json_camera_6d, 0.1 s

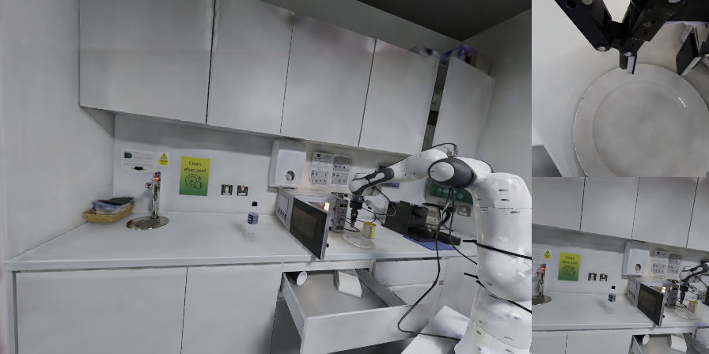R 571 316 1111, -11 99 12, 43 -7 90, 45. Camera 466, 11 -99 -10
{"arm": {"position": [0.571, 0.316, 1.111], "rotation": [-0.898, -0.153, 0.413, 0.426, -0.065, 0.902], "gripper": 0.045}}

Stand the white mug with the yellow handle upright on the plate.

{"arm": {"position": [0.612, 0.292, 1.119], "rotation": [-0.795, -0.146, 0.588, 0.596, -0.012, 0.803], "gripper": 0.045}}
